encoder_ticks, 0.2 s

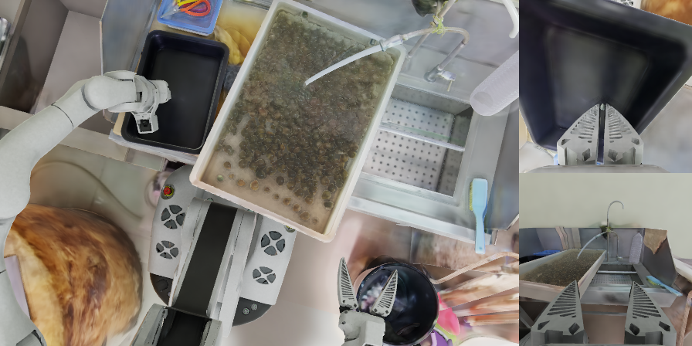R joints -154 -3 49 -152 40 -23 21, 335 -410 254, 92 3 -38, 2 -100 -2, 119. L joints -16 30 134 -64 13 -31 -38, 654 234 102, 26 1 -97, -31 95 -7, 11. Camera 374 -127 1400, 10 3 -99, 25 -97 0
298,2013,2608,316,2500,1781,2284,119,1870,2393,3570,1323,2200,1697,1615,11

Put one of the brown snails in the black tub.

298,2013,2608,316,2500,1781,2284,119,1869,2395,3570,1318,2200,1700,1614,26
